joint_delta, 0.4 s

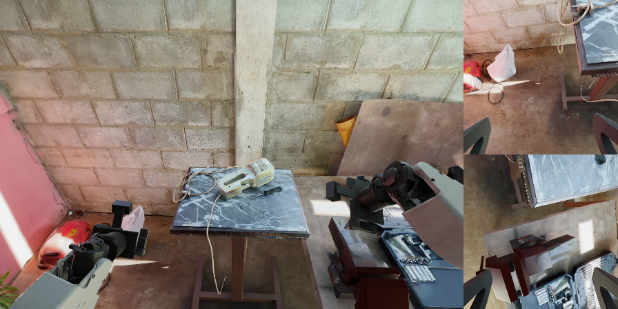R joints -25 -48 24 113 35 -45 83, 582 -256 212, 41 14 -90, 90 -22 37, 90. L joints -7 41 -2 -118 48 54 -26, 560 366 139, 76 8 -64, -3 -99 -17, 89. Torso joints -59. Base. Camera 154 60 708, 82 1 -58, 1 -100 -1

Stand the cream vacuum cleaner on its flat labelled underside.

R500500500500500500500499 L500500500500500500500499 B520499500
